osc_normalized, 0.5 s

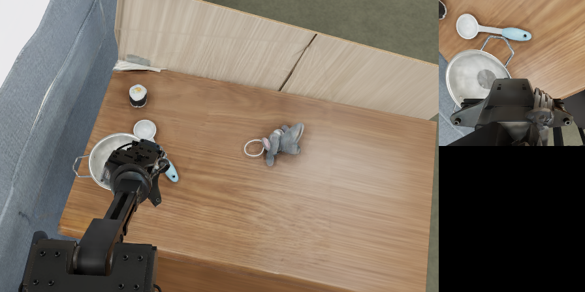R 278 82 76, 14 22 -97, -58 -78 -26, 6. Camera 7 -114 883, 41 10 -91, 23 -97 0

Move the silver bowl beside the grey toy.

[0.015, -0.172, -0.028, -0.001, -0.002, 0.011, 1.00]
